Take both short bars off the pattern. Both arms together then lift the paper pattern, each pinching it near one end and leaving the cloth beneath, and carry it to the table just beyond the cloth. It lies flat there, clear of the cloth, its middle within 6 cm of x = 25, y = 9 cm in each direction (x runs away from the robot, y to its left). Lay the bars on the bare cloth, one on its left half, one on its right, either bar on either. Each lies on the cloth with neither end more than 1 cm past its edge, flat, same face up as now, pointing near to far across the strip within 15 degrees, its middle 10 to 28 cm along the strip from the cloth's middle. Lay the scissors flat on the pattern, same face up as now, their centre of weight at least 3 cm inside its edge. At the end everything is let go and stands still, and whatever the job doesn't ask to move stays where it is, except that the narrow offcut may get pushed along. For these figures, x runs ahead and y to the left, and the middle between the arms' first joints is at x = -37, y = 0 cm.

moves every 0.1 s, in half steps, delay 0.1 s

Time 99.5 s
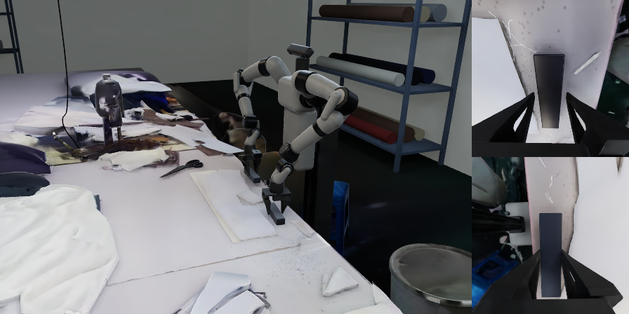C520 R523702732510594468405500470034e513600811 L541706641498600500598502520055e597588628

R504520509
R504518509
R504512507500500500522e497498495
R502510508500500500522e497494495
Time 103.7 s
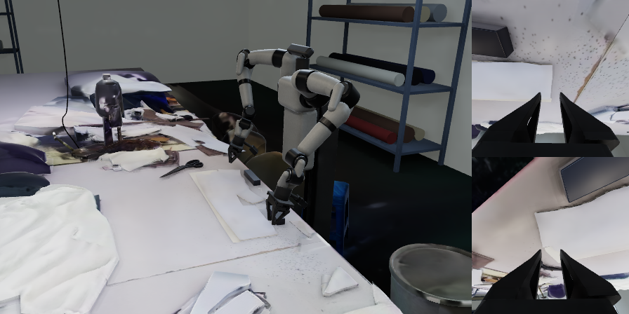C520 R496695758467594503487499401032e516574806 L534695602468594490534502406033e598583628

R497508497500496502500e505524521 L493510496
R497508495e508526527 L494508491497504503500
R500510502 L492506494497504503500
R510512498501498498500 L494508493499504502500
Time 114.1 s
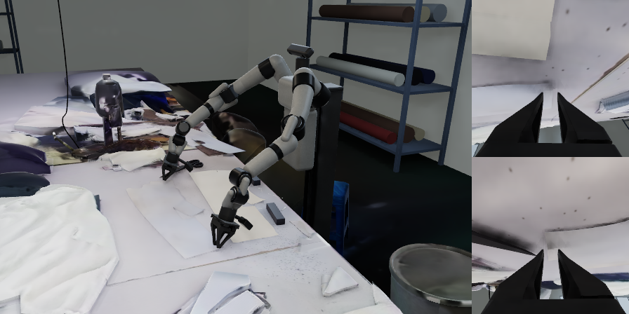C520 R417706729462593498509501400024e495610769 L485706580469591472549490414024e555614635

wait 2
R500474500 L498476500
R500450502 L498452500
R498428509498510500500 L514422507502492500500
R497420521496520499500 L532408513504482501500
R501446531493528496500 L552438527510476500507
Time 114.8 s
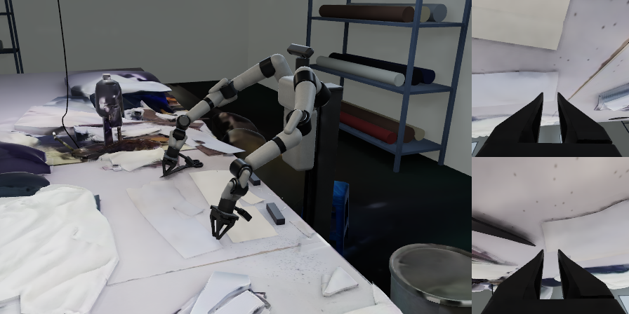C520 R418697728464593496504498400024e495605774 L485697585469591474552494415024e561608632

R503470532490532494500 L563474530512470497507
R508490525495524495500 L549496525510478498500
R511496522495524495507 L547500532510480498505
R513498522492528494507 L548496538510474500504
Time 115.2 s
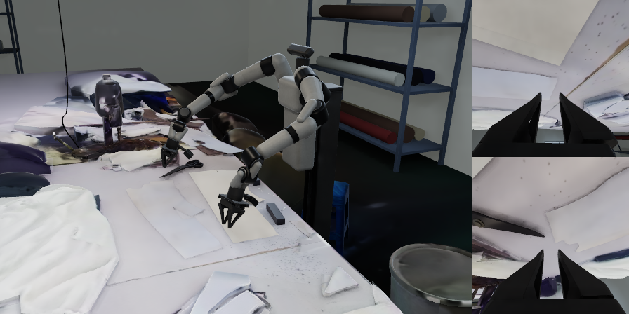C520 R418691732466594497485491401025e496601781 L494692591473594477566501425032e573598627

R509498520495522495500 L545502535509480496500
R510504524497524495500 L544498529507478496505
R516504523492530492500 L544492539510472500505
R514504517494522493500 L542496539510480498500
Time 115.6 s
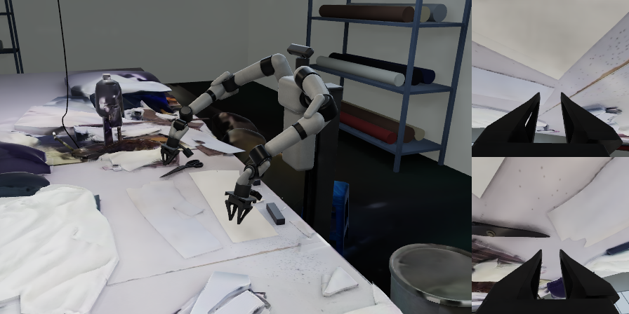C520 R419690735468595497467486407030e497600785 L501692600477595481578506437037e580593627

R512504524497522495505 L545498533509478496505
R513504522494530493505 L547494540510472498500
R514506517494522493500 L538496538510480498500
R513506522494524493500 L541498535507478496500
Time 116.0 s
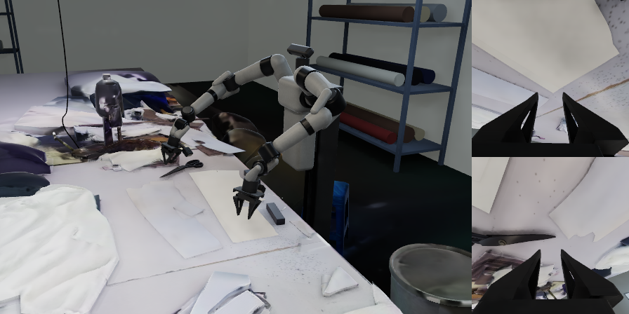C520 R421690739471596498451483415035e498600789 L510692609481597485587509451042e587588627

R515504521494530491500 L547494540509470496500
R514504517496522493500 L543498541509480496500
R512504518494522493505 L541498535507480496508
R515502519492530494505 L547496542509472496508
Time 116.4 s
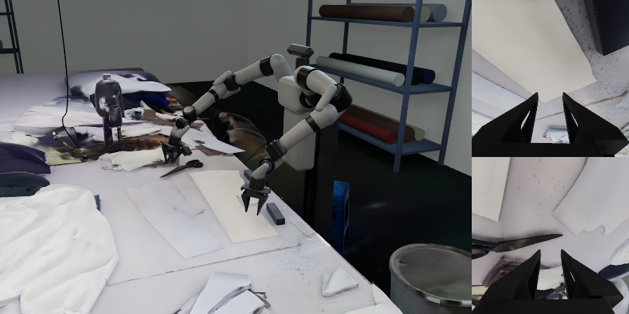C520 R422691742474597498436481425036e499600792 L517692616485598488594510467044e592585628

R513502520496524493500 L541498542509478494505
R513502520496524493500 L542498537507478494505
R515502519494530493500 L545494545507472494505
R512502516497524495500 L541496542509478494500
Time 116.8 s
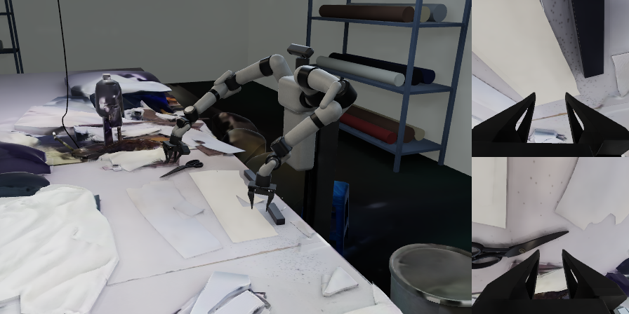C520 R424691746477597499423481440039e500600794 L525692623490599491598509485053e596582629

R512502516496524493505 L540498540507478494505
R514500517494530491505 L543494543507472494500
R514500515494524493500 L540498546509478494500
R512502518496524493500 L538506540507478494500
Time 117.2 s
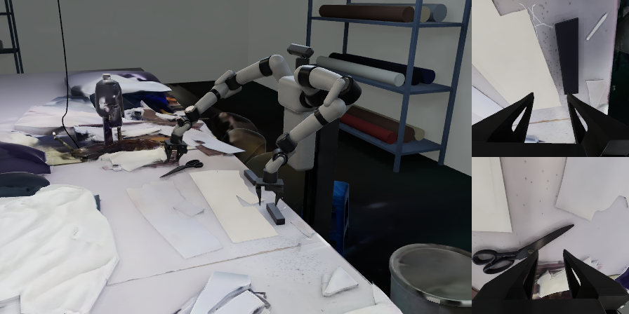C520 R425691749480598499413481454043e500600795 L533692631494600495600506501058e599579631

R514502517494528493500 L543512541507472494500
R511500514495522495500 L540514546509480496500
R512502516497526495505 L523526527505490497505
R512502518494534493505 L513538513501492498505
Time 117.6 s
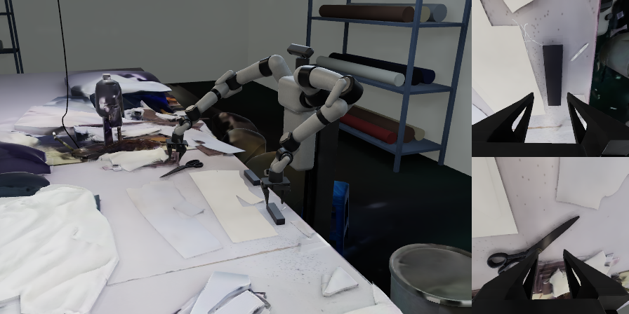C520 R427691753483599500405484473044e501600797 L540694638498600499599502517059e601579631

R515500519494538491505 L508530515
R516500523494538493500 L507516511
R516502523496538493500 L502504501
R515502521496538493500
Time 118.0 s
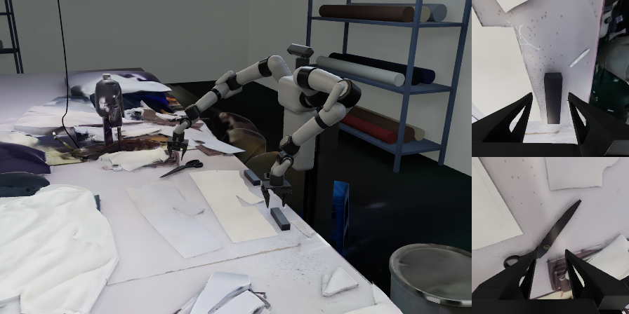C520 R429691757488599500401488500050e501601798 L541698640499600500598501519062e599582630

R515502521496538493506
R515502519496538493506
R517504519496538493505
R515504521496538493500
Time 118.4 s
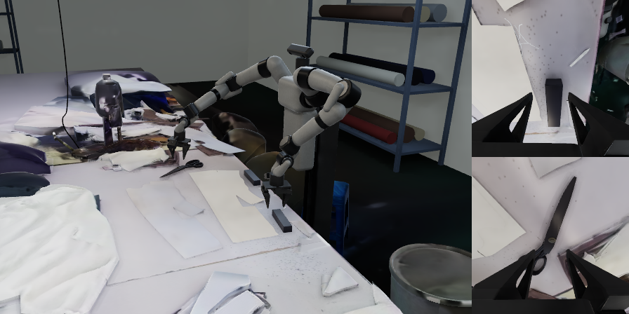C520 R431691762492600501404492528055e501603798 L541698640499600500598501520062e599582630

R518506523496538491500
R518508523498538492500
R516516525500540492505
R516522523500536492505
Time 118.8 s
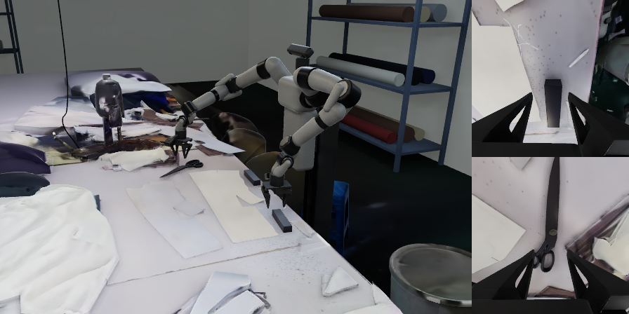C520 R433692767496600501416496554057e501606799 L542699640499600500598501520062e599582630

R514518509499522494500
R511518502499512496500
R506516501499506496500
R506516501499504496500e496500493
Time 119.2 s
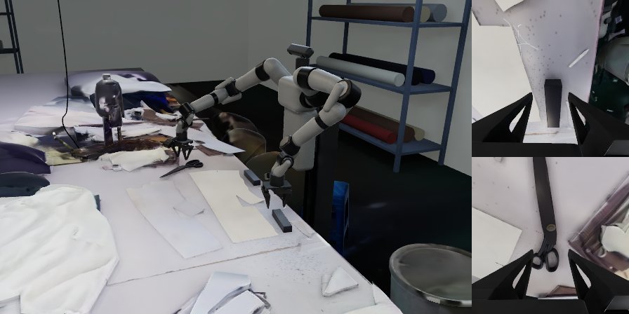C520 R434695770498600501424498566061e501610798 L542699640499600500598501520062e599582630

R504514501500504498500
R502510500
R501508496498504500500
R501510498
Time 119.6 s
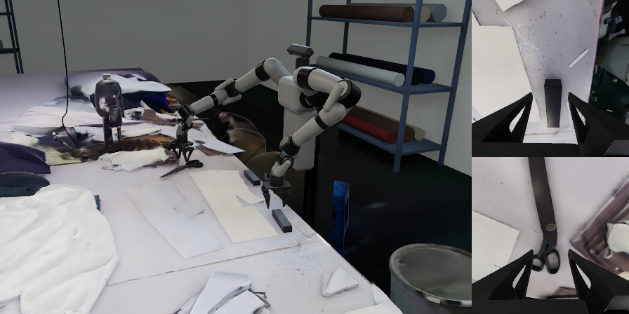C520 R434697771499600502426498568061e501611797 L542699640499600500598501520062e599582630

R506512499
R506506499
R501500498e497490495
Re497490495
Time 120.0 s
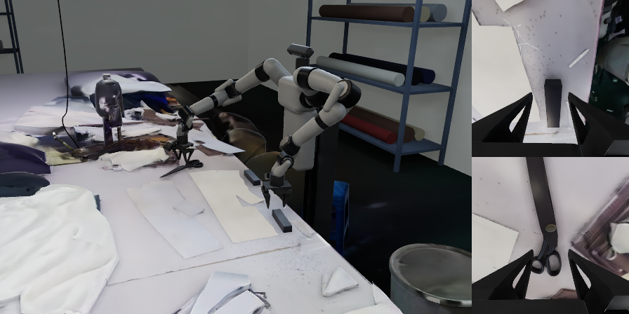C520 R435699771500600501427499569061e501612797 L542699640499600500598501520062e599582630

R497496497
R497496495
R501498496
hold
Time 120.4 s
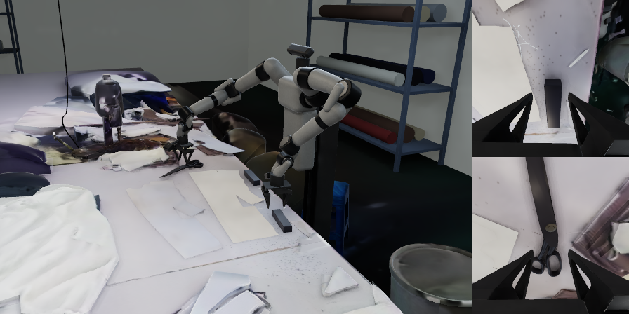C520 R435699771500600501428499569061e500611797 L542699640499600500598501520062e599582630

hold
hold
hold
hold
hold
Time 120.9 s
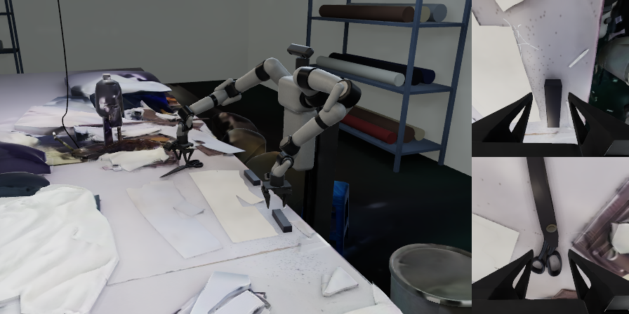C520 R435699771500600501428499569061e500611797 L542699640499600500598501520062e599582630

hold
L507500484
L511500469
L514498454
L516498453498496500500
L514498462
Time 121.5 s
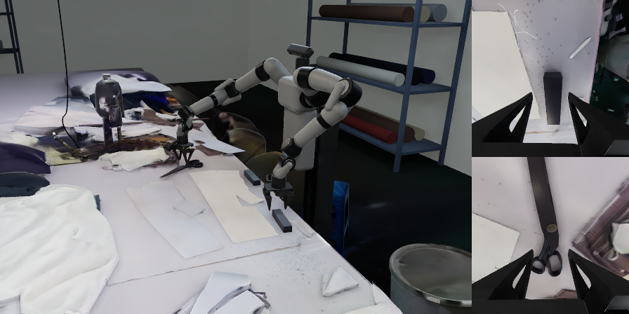C520 R435699771500600501427499569061e500611797 L543699635499600500598501519062e600581631

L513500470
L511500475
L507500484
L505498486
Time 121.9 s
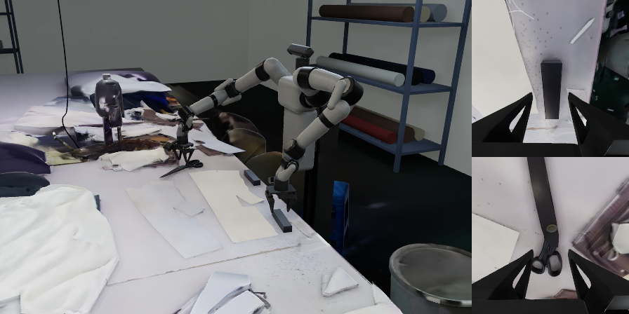C520 R435699771500600501427499569061e500611797 L545699630499600500598501520062e601579631

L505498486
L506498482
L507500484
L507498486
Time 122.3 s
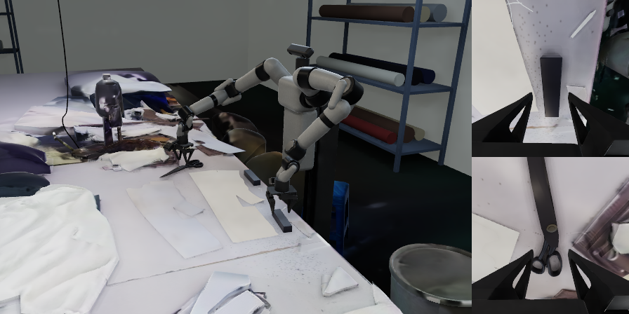C520 R435699771500600501427499569061e500611797 L545699628499600500598501520062e602579631

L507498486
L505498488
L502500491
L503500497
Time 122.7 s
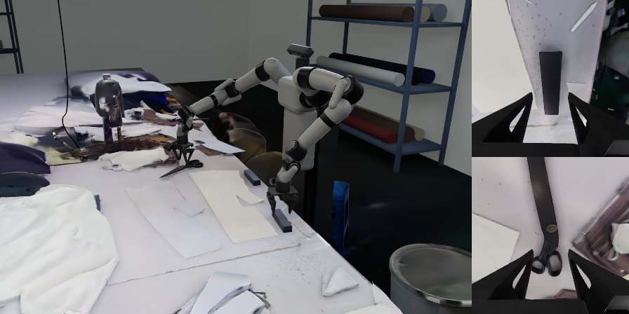C520 R435699771500600501427499569061e500611797 L546699626499600500598501520062e602579631

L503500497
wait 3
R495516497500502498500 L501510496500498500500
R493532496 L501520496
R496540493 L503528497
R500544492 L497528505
